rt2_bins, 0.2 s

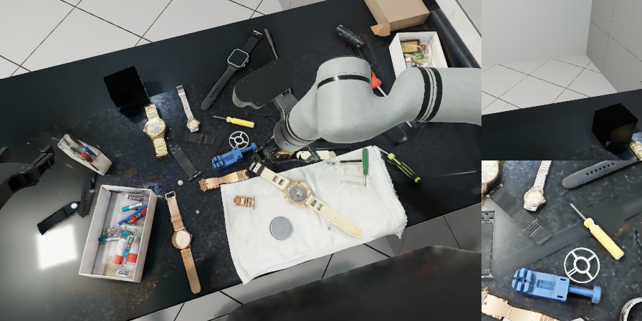R 374 -67 60, 25 12 -96, 35 -94 -2, 42. L 425 327 199, 78 -23 -58, -26 -97 3, 63. Camera 130 65 703, 35 -11 -93, -29 -96 0

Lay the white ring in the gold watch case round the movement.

0 144 136 128 126 132 99 81 128 128 128 128 128 128 0
